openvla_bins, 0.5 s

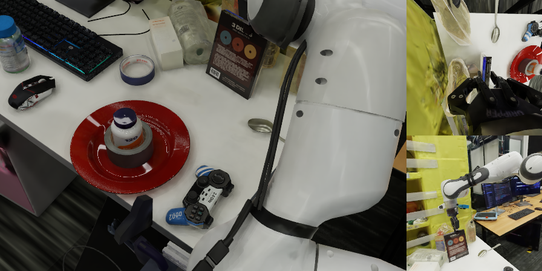R 113 -249 1131, -15 75 64, -65 41 -64, 32. Camera 875, 1 -63 -77

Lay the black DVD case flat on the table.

127 129 128 128 127 128 193
